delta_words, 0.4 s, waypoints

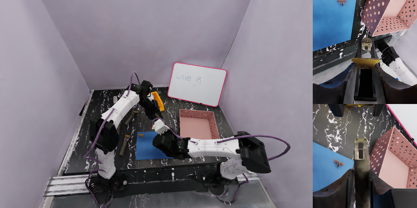R 88 686 373, -5 36 93, 76 -60 27, 22. L 26 626 419, 57 82 -2, 80 -55 25, 25. Camera 826, 1 76 64, 100 -1 0

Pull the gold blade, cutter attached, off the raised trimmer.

R right 2 away 2 tipaway 0 close 22 L left 5 up 14 near 4 tipright 1 close 25
